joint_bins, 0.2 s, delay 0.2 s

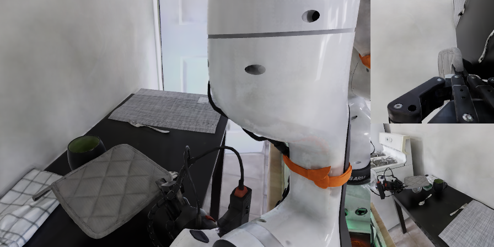R joints 48 34 16 -141 -77 81 85, 357 155 117, 74 -68 -3, -4 1 -100, 4. Camera 182 508 511, 27 -81 -52, -95 -31 -2

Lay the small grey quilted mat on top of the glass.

128 128 128 128 128 128 128 0
